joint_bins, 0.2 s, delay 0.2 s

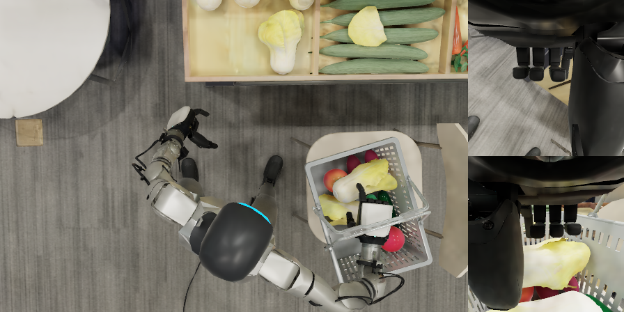R joints -5 -72 40 47 -45 -45 -64, 210 -290 348, 12 62 -78, 86 34 39, 89, tips -60 56 186, -64 159 191, -53 90 120, -71 98 115, -89 105 108. L joints -5 22 -19 63 -4 -17 5, 154 192 154, 36 -70 -61, -59 -68 43, 107, tips -27 -42 191, -29 -165 198, -30 -90 129, -51 -94 125, -70 -101 123. Camera 232 105 1731, -7 -2 -100, 54 -84 -2

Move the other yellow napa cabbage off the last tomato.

122 130 129 129 125 129 132 236 128 128 128 128 128 128 128 128 128 128 128 128 128 128 128 128 128 128 128 128 128 128 255 128 128 128 128 128 128 128 128 128 128 128 128 128 128 128
